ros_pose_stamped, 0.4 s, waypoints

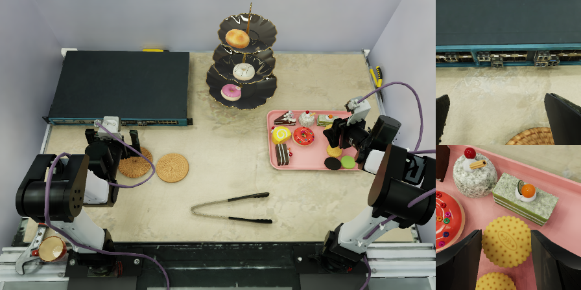R 387 -370 52, 84 33 -43, 36 -93 -1, 45. L 369 299 53, 97 -2 -23, -2 -100 -3, 88. Camera -147 16 954, 47 -2 -88, -2 -100 1
right_pose: {position: {x: 0.3869, y: -0.3697, z: 0.0522}, orientation: {x: -0.831, y: -0.152, z: -0.525, w: 0.102}}
right_gripper: {position: 0.0450}
left_pose: {position: {x: 0.3695, y: 0.2993, z: 0.0532}, orientation: {x: -0.785, y: 0.020, z: -0.619, w: 0.006}}
left_gripper: {position: 0.0878}

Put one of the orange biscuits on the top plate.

right_pose: {position: {x: 0.3895, y: -0.3708, z: 0.0756}, orientation: {x: -0.831, y: -0.155, z: -0.525, w: 0.101}}
right_gripper: {position: 0.0363}
left_pose: {position: {x: 0.3695, y: 0.2993, z: 0.0533}, orientation: {x: -0.785, y: 0.020, z: -0.620, w: 0.006}}
